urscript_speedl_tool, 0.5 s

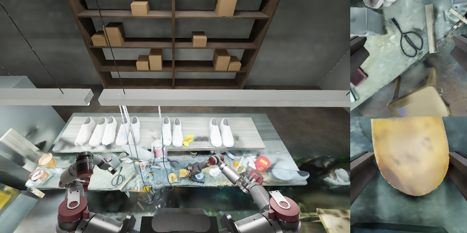R 97 1280 506, -52 85 7, 13 0 99, 69. L -434 991 440, 2 96 27, 75 17 -64, 82. Camera 1292, 1 73 68, 100 -1 0

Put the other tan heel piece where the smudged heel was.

speedl(in_tool([0.118, 0.003, -0.018, -0.10, 0.01, 0.16]), a=5) # right
rq_move(83) # right
speedl(in_tool([0.000, 0.000, 0.000, 0.00, 0.00, 0.00]), a=5) # left
rq_move(1) # left
